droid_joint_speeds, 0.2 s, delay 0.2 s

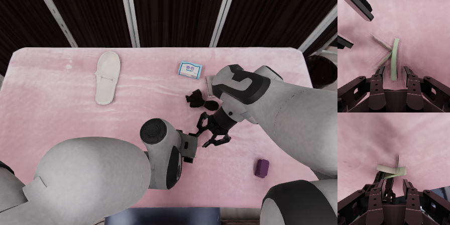R joints 12 22 -11 -126 39 113 -29, 429 -138 80, -41 51 -76, -70 -71 -10, 33. L joints -23 22 -17 -143 -37 174 54, 393 -59 25, 6 -26 -97, -98 17 -11, 33. Camera 217 -14 849, 38 0 -93, 4 -100 1

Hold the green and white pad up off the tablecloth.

[0.01, 0.00, -0.01, -0.01, 0.00, 0.01, 0.00, 0.61, -0.01, 0.00, 0.01, 0.00, 0.00, 0.00, -0.01, 0.61]
